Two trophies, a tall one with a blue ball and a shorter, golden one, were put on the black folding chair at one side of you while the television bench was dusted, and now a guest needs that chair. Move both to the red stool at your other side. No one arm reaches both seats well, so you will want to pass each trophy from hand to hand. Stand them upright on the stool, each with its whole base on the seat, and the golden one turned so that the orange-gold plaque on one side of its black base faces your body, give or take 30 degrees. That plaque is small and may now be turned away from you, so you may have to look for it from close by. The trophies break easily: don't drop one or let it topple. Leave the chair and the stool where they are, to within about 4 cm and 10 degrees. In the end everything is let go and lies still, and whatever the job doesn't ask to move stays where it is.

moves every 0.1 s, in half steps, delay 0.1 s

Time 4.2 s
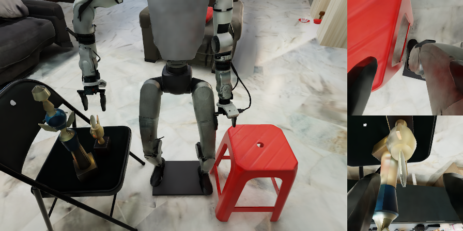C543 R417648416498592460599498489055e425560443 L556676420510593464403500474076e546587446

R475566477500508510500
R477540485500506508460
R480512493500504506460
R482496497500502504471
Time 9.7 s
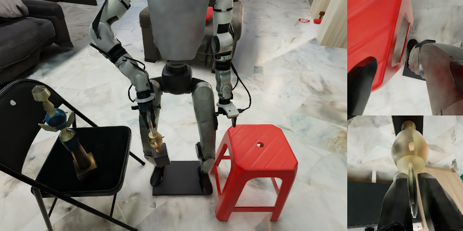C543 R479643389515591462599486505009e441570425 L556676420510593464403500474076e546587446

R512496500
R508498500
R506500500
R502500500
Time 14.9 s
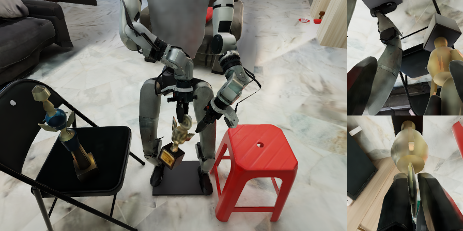C543 R507631385498588453568536564009e470565411 L524637388456589510455487411076e543579424

L468418459477522521500e497488484
L475430465477518517500e497488484
L483446473482514511500e496490488
L491460478486508507500e496492490
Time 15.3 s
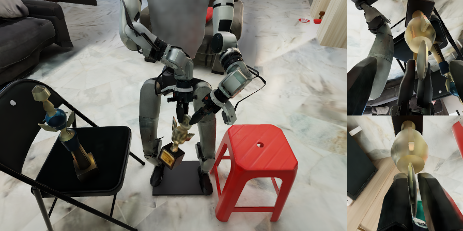C543 R507631385498588453568536564009e470565411 L519626383446584507448474419076e542577422

L493472480490506506500e498492492
L495480484492502504500
L495486486494502502500
L494486488494502502500
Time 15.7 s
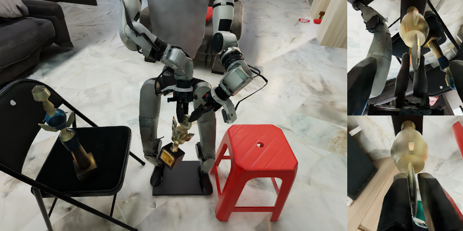C543 R507631385498588453568536564009e470565411 L518623382444583507446470421076e542577421

L496488488494500500500
L496488488494500500500
L496490488
L498494494
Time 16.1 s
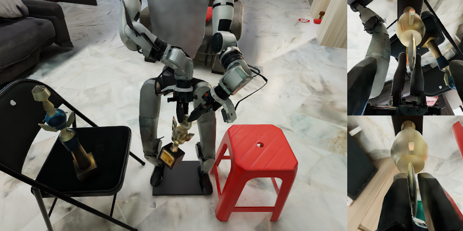C543 R507631385498588453568536564009e470565411 L518622381445583505446469422076e542577421

L498496496
hold
hold
L500502498e500500500
L500506496e500498498
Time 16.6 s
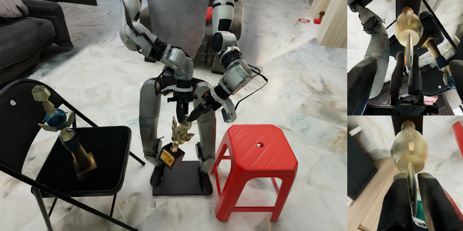C543 R507631385498588453568536564009e470565411 L518622381444583504446468422076e542576421

L500516496502496498500e498496496
L498526498502494496500e496496494
L496532500504494496500e494494494
L490534502504496496500e494492490
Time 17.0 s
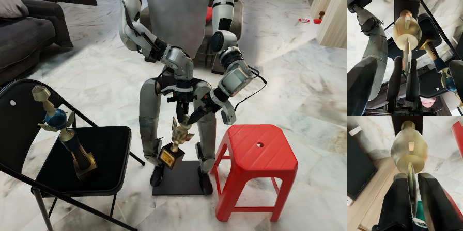C543 R507631385498588453568536564009e470565411 L517624379444583503448468420076e541576420

L486534505e494490490
L482532509e494492492
L477528513504504500500e494492492
L477524513502506500500e496490490
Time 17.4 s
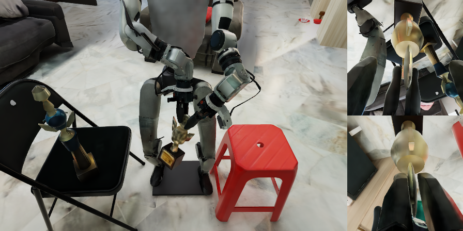C543 R507631385498588453568536564009e470565411 L514629379445584503449470419076e540574418

L479518513502506502500e496492492
L488514512e496496496
L492508510e498498498
L496504508
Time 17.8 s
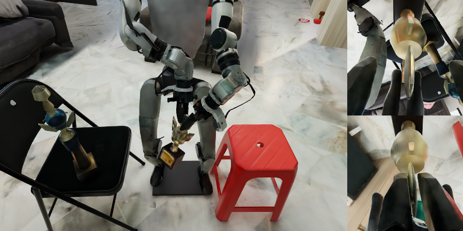C543 R507631385498588453568536564009e470565411 L511631381444583505448470420076e540573417

L496502506
L500502506
L500504506
L500504506
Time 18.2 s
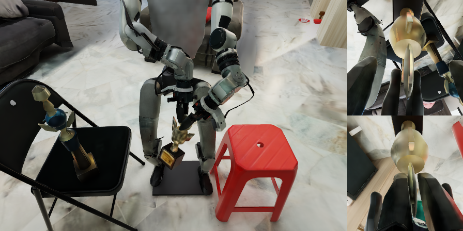C543 R507631385498588453568536564009e470565411 L511631381444583505448469420076e540573417

L500504506
hold
L500500500500500500460
L500500500500502500460
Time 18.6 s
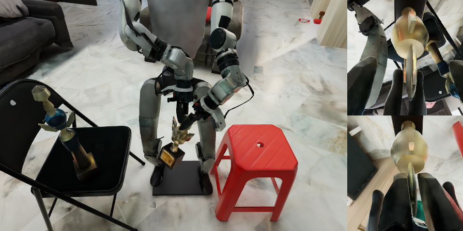C543 R507631385498588453568536564009e470565411 L511632381444583505448470420063e540573417

L500500500500502500460
L500500498500500500460
L498498498500500500469
L500498498498500500487
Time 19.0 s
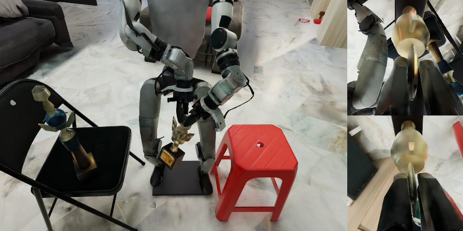C543 R507631385498588453568536564009e470565411 L511632382444583506447470420010e540573417

L500498496498500500492
L500498496498500500492
L500498498500498500492
hold
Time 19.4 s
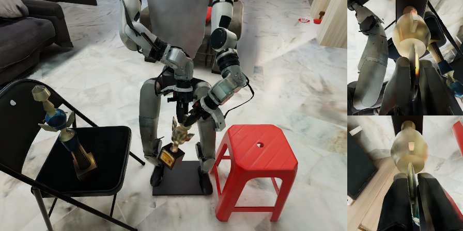C543 R507631385498588453568536564009e470565411 L511632382445583506447470421010e540573417

hold
hold
hold
R500500502500500502540
R500500502500500500540
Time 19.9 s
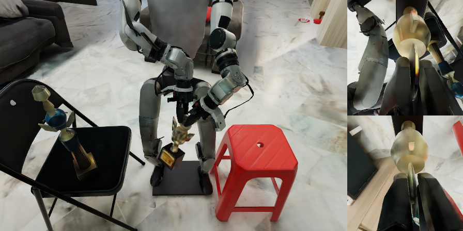C543 R507631385498588453568536564013e470565411 L511632381445583506447470421010e539573417

R500502502500500500540
R500502502502500500538
R500502504502500500524 L498502504
R498502502500500500511
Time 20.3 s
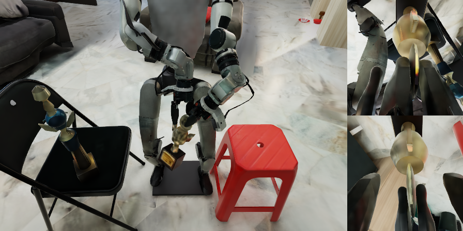C543 R507631385498588452568536564069e470565411 L511632381445583505447470420010e539573417

hold
hold
hold
hold
